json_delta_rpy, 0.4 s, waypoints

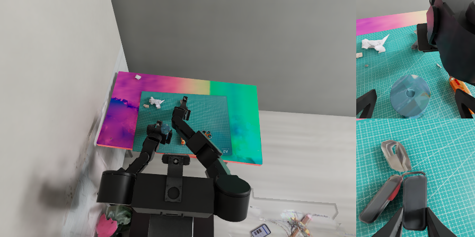R 593 -20 34, 58 -14 -80, -23 -97 0, 28. L 415 91 136, 85 -26 -46, -30 -95 0, 94. Camera -159 -8 1228, 51 1 -86, 7 -100 2

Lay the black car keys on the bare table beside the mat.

{"right": {"position": {"x": 3.4, "y": -0.2, "z": 26.7}, "rotation": {"roll": -0.1, "pitch": -1.3, "yaw": 0.3}, "grip": 0.16}, "left": {"position": {"x": 0.0, "y": 0.4, "z": -0.1}, "rotation": {"roll": 0.0, "pitch": 0.0, "yaw": 0.1}, "grip": 0.96}}
